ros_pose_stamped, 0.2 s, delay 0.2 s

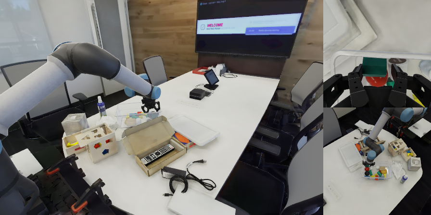R 807 171 75, 10 -20 -98, -72 66 -21, 51. Camera 67 -512 636, 69 56 -45, 62 -78 -3
pose: {position: {x: 0.8075, y: 0.1705, z: 0.0750}, orientation: {x: -0.397, y: 0.911, z: -0.110, w: 0.007}}
gripper: {position: 0.0514}

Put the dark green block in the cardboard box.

pose: {position: {x: 0.8084, y: 0.1673, z: 0.0754}, orientation: {x: -0.397, y: 0.911, z: -0.110, w: 0.007}}
gripper: {position: 0.0034}
